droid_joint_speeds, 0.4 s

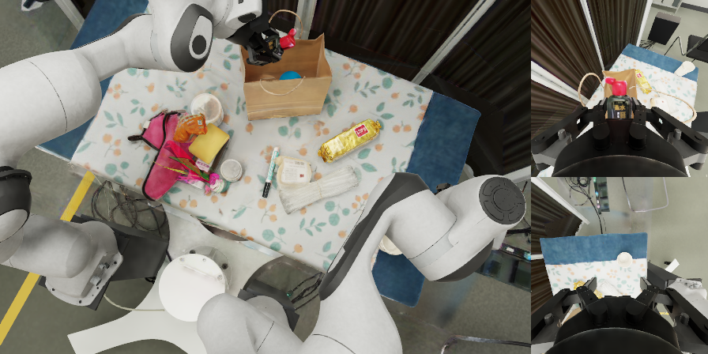R joints -11 -24 -19 -141 -9 118 22, 356 -472 295, 0 0 -100, -100 3 0, 85. L joints 8 3 -30 -120 -38 144 22, 585 -32 325, 26 -51 -82, -88 -47 1, 46. Camera 149 -208 1248, 17 8 -98, 40 -92 -1

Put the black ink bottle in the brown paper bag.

[0.00, 0.00, 0.00, 0.00, 0.00, 0.00, 0.00, 0.00, 0.00, 0.00, 0.00, 0.00, 0.00, 0.01, 0.00, 0.93]
